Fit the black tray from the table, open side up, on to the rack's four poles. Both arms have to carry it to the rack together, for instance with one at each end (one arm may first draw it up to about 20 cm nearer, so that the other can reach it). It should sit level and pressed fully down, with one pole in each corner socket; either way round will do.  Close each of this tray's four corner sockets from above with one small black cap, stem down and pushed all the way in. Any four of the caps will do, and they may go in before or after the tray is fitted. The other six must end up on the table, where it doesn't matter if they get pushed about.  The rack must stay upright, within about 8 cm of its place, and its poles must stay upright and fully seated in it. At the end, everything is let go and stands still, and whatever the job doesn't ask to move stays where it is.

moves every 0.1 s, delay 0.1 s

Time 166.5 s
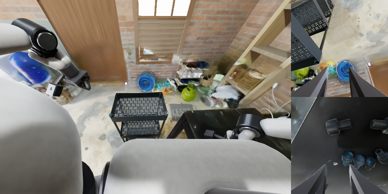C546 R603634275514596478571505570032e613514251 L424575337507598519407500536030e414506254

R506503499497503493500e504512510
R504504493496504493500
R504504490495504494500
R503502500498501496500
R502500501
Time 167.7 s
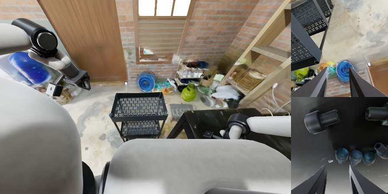C546 R607637273525592471576500566032e614521258 L424575337507598519407500536030e414506254

R498510503
R498508503
R499507503
R499507503
R499507502
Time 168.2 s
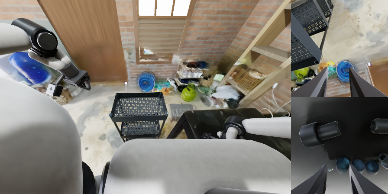C546 R607642274525592471575501566032e614524261 L424575337507598519407500536030e414506254

R499507502
R499505503
R499502503
R498501503
R499501503
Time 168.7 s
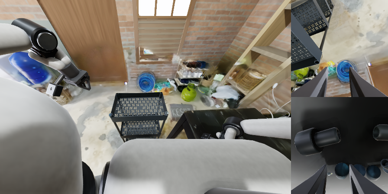C546 R607643273525592471575501566032e614526262 L424575337507598519407500536030e414506254

R499501502
R498501502
hold
hold
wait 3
R500500500500500500468
